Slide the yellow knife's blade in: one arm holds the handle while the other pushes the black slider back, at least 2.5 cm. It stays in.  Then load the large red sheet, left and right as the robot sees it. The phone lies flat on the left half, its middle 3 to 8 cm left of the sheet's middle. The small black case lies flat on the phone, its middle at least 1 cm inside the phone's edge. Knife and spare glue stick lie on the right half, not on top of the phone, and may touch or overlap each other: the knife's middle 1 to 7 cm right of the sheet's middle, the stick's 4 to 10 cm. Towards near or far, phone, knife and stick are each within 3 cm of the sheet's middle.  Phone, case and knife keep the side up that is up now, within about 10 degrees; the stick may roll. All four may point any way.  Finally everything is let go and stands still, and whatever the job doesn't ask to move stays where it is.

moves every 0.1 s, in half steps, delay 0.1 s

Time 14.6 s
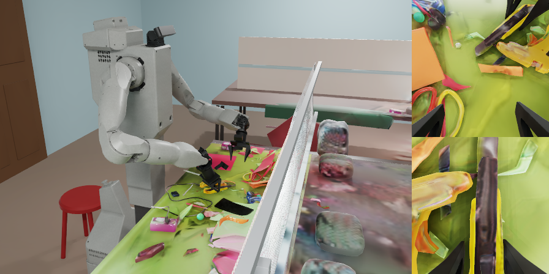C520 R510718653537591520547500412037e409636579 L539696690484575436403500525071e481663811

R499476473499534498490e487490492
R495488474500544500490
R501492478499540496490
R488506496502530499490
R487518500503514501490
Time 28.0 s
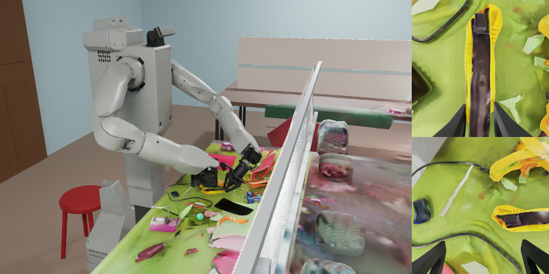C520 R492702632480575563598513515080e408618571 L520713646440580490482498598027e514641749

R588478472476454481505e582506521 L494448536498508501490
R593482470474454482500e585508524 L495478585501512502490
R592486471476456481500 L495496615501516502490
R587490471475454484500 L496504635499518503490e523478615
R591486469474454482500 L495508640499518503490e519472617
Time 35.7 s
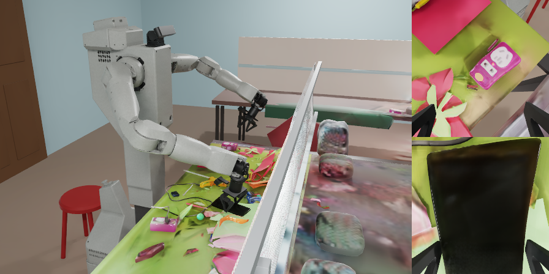C520 R525716610484598511562501579083e435625582 L554688798446579471453500588089e493601853

R520418520
R512446564501496496490
R502470599501490497490
R500484628501488497490
R501488642501486497490
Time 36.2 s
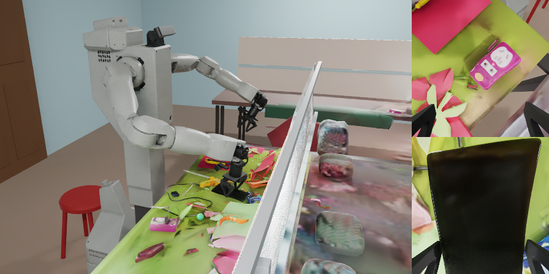C520 R526704622486599510560501580083e436621580 L554688798446579471453500588089e493601853

R499492643500486500490
R497492639500488500490
R499490639499488498490e547534547
R499490639501488497490e549534553
R500490640501488497490
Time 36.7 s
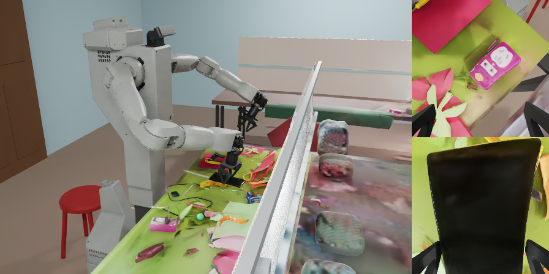C520 R523704655485599508552501585083e445627589 L554688798446579471453500588089e493601853

R496492642502486499490
R499488643501486497490
R501488642501488497490
R498488641499488498490
R496490642500488500490
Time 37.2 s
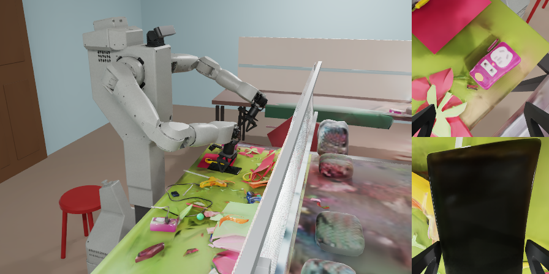C520 R521704687485598508544500590083e458634604 L554688798446579471453500588089e493601853

R497490644502488499490
R499488643501488497490
R495490640499488498490
R496490642499488498490
R495490644502488499490
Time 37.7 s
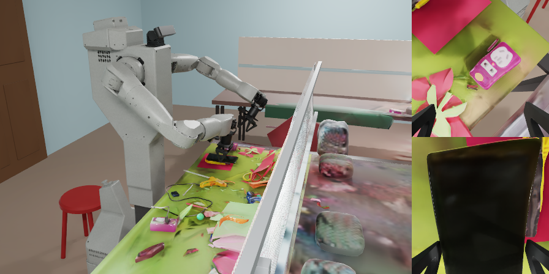C520 R520704720484599506536500593083e470639626 L554688798446579471453500588089e493601853

R495488644502488499490
R495488634499488498490e540496611
R496490623499488498490e533494607
R498504594501492497490
R502516570501494497490
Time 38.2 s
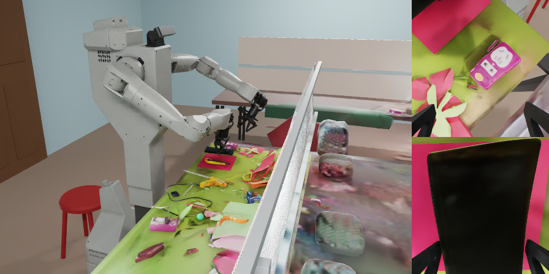C520 R517705750483598505527500596083e478641650 L554688798446579471453500588089e493601853

R503540531
R505558507
R502550499
R504536499e478532515
R507520502e478530515
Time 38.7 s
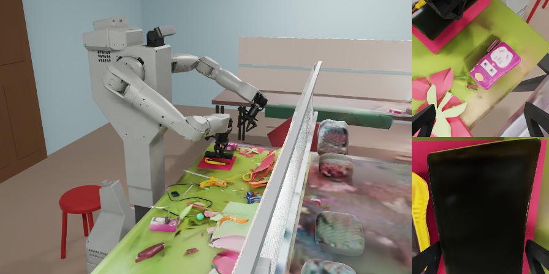C520 R517717755484599503526501597083e477644659 L554688798446579471453500588089e493601853

R503512508
R498508505
R503498503
R505494502
R505492502
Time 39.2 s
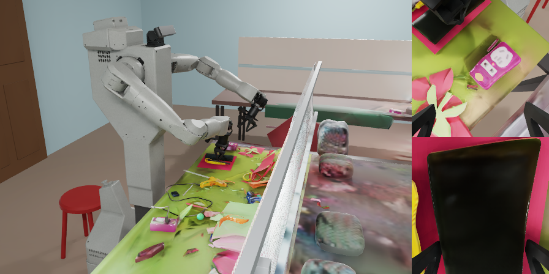C520 R517719756484599504526500597083e474648661 L554688798446579471453500588089e493601853

R505492502
R503494503
R504496501
R504498499
hold
hold
R502498499500502500514
R502500499500502500508
R502500499500500500507
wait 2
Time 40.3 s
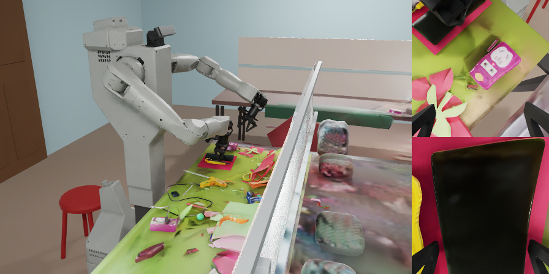C520 R518719756484599503526501597089e474648661 L554688798446579471453500588089e493601853

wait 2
R500486500
R498472501
R500444500
R501424496
R495428481498502501500
